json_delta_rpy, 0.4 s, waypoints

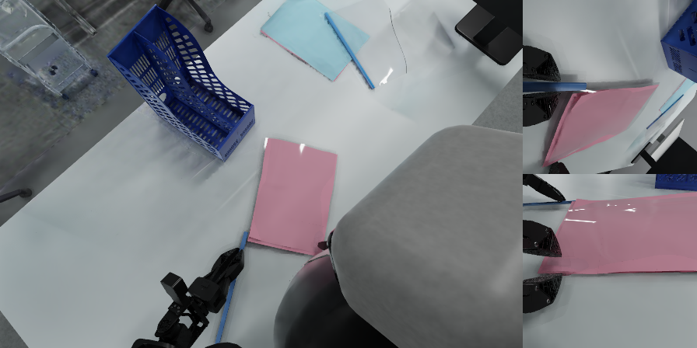R 70 -42 19, 42 57 -71, -41 -57 -71, 22. L 153 183 25, 44 -76 -47, -54 -64 54, 12. Camera 158 112 860, 20 -9 -98, -41 -91 0

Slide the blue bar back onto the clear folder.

{"right": {"position": {"x": -3.2, "y": -5.3, "z": 0.5}, "rotation": {"roll": -0.1, "pitch": -0.1, "yaw": 0.0}}, "left": {"position": {"x": -2.4, "y": -2.9, "z": 1.6}, "rotation": {"roll": 6.0, "pitch": -4.5, "yaw": -0.4}, "grip": 0.00}}
